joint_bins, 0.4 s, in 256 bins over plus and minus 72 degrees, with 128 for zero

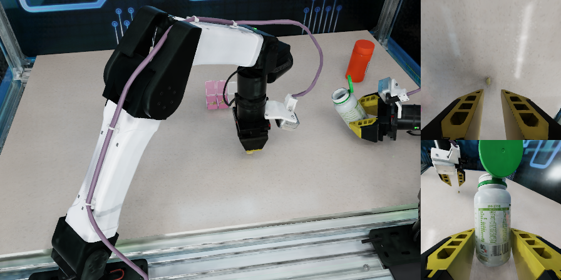R joints -29 108 42 -21 -75 -97, 307 -289 52, 47 84 -26, 88 -44 17, 49. L joints -50 126 101 -63 3 41, 269 -28 40, -2 -4 -100, -100 3 2, 27. Camera -294 136 620, 71 -9 -70, -14 -99 -1

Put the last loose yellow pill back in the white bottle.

128 128 128 128 128 128 96 128 129 126 131 128 128 75
